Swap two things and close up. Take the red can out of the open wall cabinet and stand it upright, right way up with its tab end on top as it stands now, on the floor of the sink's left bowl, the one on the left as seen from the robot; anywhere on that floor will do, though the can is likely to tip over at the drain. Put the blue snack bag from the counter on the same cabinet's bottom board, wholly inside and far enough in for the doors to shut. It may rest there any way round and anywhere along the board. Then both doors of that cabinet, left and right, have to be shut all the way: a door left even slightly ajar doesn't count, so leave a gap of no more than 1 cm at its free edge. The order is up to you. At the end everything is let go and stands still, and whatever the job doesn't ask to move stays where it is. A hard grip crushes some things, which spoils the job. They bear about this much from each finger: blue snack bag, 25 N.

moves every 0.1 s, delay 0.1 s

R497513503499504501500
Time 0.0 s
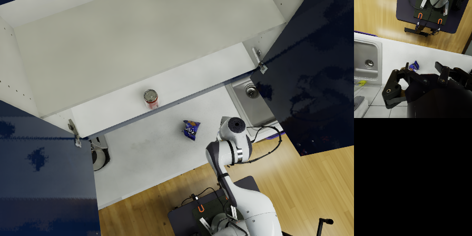C575 R555822300496600494418493443087e578739187

R495526505497507503500
R489549512495514505500
R485566519494519506500
R481578527492524505500
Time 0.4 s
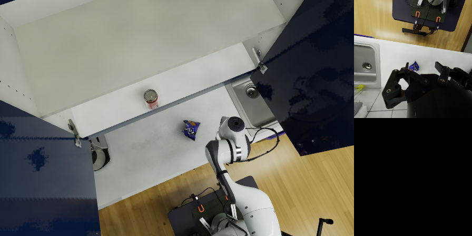C575 R553829300493599491415489448087e576739191

R478583533491526504500
R475581540491527501500
R474578546490527499500
R471571555490527497500
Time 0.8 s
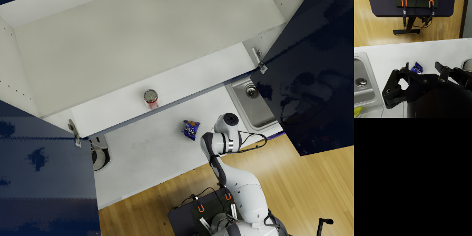C575 R547853307486598485406482471087e570741208

R467567562490527495500
R463563569490526492500
R461560573489525490500
R462552572489523489500
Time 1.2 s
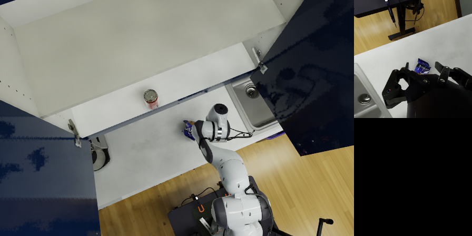C575 R539873321486597479401485498087e560751230

R464544568489521489500
R470533558491516491500
R476524548493513492500
R484513533495508495500
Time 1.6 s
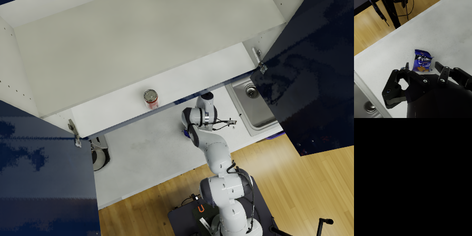C575 R530886338492596472402497517087e551768248

R490505521496505498500
R495499512498504499500
R498497508498503500500
R499496505498503500500
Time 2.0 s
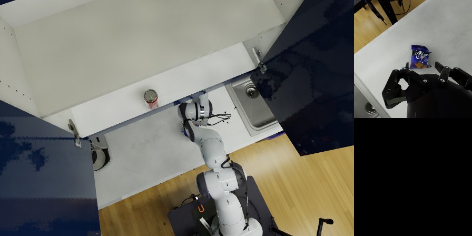C575 R527889343494595470402500521087e548777254

R499497503498502500500
R499498503
R499500502
hold
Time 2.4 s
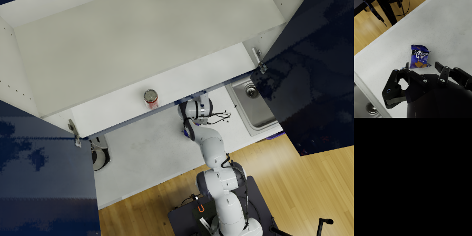C575 R527888344494595469403501523087e548778255

hold
hold
hold
hold
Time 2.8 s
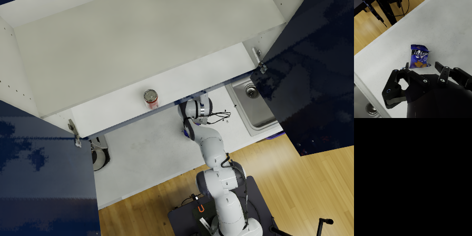C575 R527888345493595469403501523087e548779256

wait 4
R496509497500502500500
R493520496501504500500
R492530493501504500500
R492538491501503500500
R492541490
R493541489
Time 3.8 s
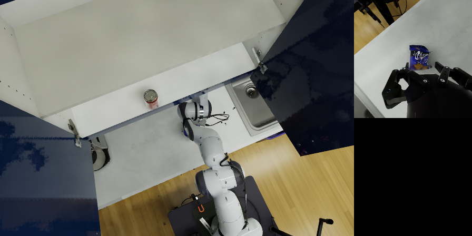C575 R526895343492594468404501526087e547781256

R494539489
R494536490
R495527492
R496523493
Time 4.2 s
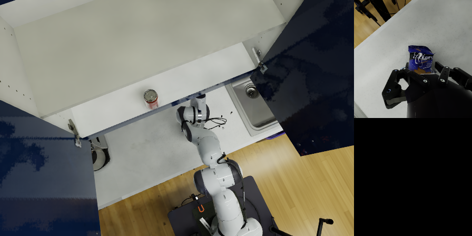C575 R524906340492594468404501527087e546784258

R496519494
R496518494
R496516495
R497514496
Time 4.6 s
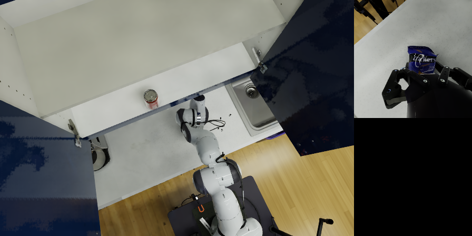C575 R524911338492594468404502528087e545785258

R497513496
R497513496
R497513496
R497513496
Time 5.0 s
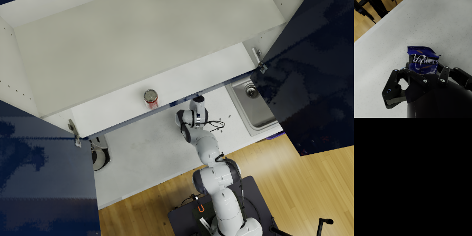C575 R524913337492594468404502528087e545786258

R497510497
R497508498
R497506499
R497505499
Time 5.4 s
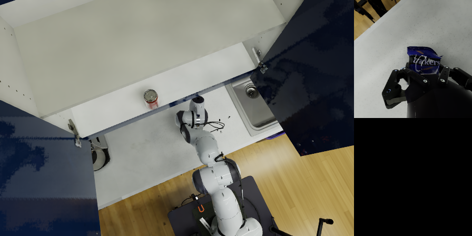C575 R524915337492594468404502528087e545787259

R497505499502499501486
R497505499502499501486
R498504498502499501489
R499503498
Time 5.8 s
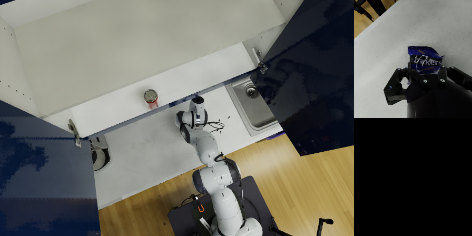C575 R523916337492595468404501528075e545787259

R499503498
R499502498
R499502498
R499501498
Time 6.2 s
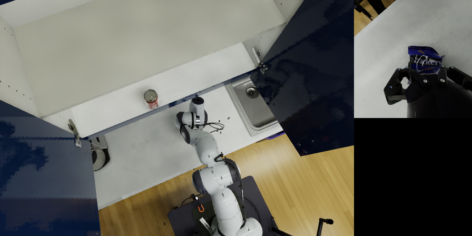C575 R523916337492595470404501528074e545786258

R499500498
R499500498
R499500498
R499500498
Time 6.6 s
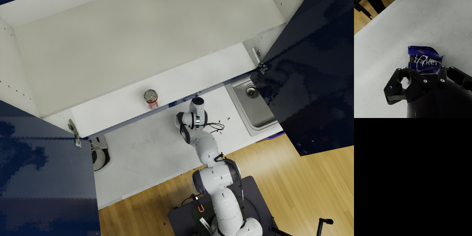C575 R523916337492595470404500527074e545786258

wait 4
R501487499
R501474499
R502458498500502500500
R503444498500503500500
R507430495501509500500
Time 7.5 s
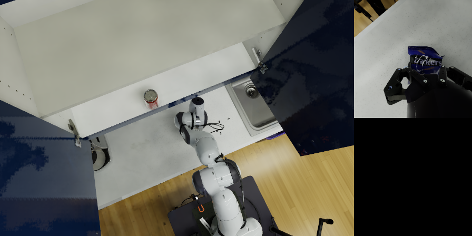C575 R522913336491595470404499527074e545783257

R510423492501514500500
R515413483502526502500
R518406475503535503500
R521402469504542505500
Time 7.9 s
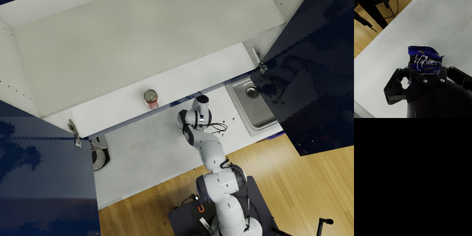C575 R523892335483595475410496544074e549768247

R522401467505546505500
R522402465506548506500
R520403463506549506500
R519401464506549508500
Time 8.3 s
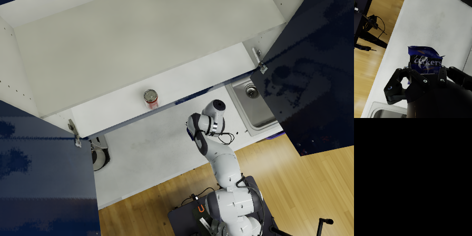C575 R529869330471595488434489575074e557752231

R517399466505548509500
R518397470504546510500
R519396474503545510500
R519395480503542511500
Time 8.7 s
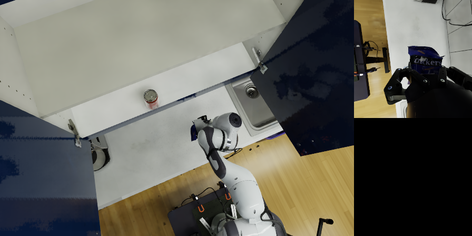C575 R532842322462592508475482595074e570741205

R520395485502540512500
R520395490501538513500
R520395494500536513500
R518396498499533514500
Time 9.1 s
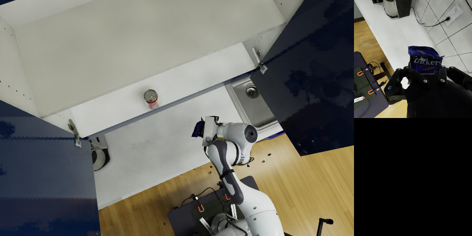C575 R535813319456586526515479597074e581739184

R517395501498531515500
R517394505497530516500
R516393508496529517500
R513393511496528517500
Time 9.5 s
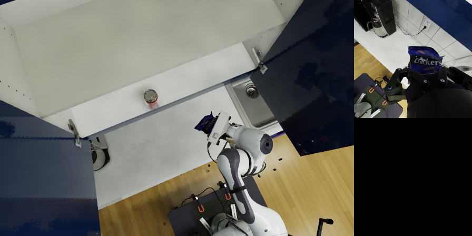C575 R539785318453578540546483587074e583741173

R511393513496527518500
R503402520496524515500
R497412525496521513500
R491434530496515509500
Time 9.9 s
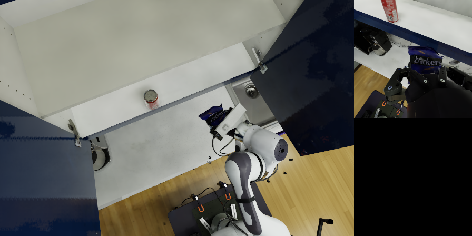C575 R540757320451571551567493574074e581741171

R488453534496510506500
R493472529496506503500
R500482522497504502500
R505485514497504501500
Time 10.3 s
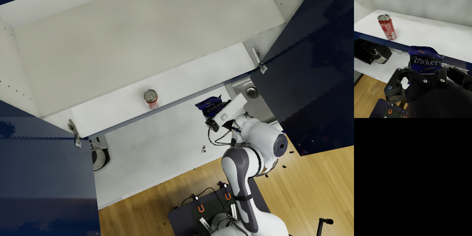C575 R535746327451568554573498568074e578740177

R507485508498503501500
R508484504498503501500
R508485503498503501500
R507486504498503501500
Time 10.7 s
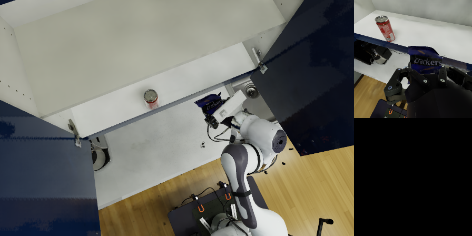C575 R535745328451569554573499568074e578739180

R504489504
R502493503
R500497502
hold
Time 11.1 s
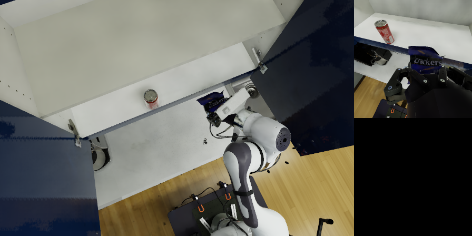C575 R536742329452569554575501566074e577739181

hold
hold
hold
R501501498
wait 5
R492501509
R483501519
R469502536
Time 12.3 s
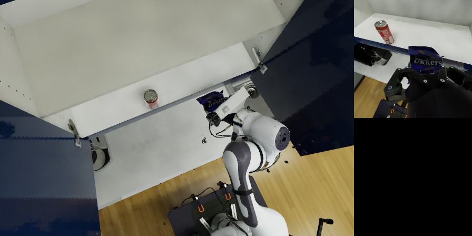C575 R536742330452569553575501566074e576739183

R459501553
R451500565
R447499572
R446497574
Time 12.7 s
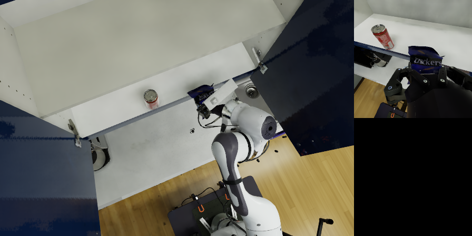C575 R525744339452570552575501567074e573739192

R446496574
R446494573
R446494572
R452496563
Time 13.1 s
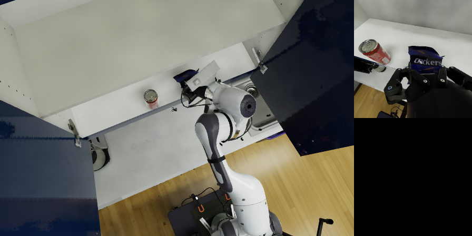C575 R511745357452570552575502566074e566742212

R459500554
R471505538
R479509526
R486506514
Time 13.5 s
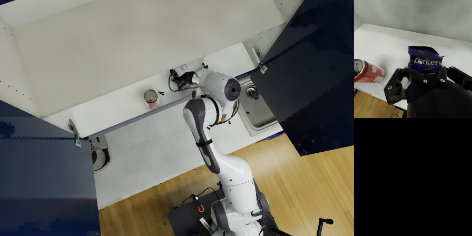C575 R502747370452570553575502566074e560749227

R490502507
R491498504502500499513
R492498503502500499513
R492498503502500499511
